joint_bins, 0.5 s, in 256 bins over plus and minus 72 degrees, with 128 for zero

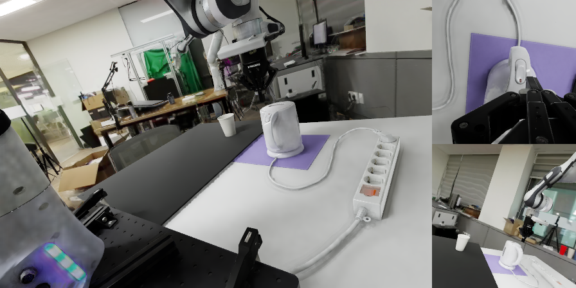R joints -11 26 1 -110 0 136 -14, 614 -107 238, -1 0 -100, -6 100 0, 0. Camera -4 -418 382, 70 63 -34, 56 -78 -28

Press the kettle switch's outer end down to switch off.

128 128 128 128 128 128 128 0
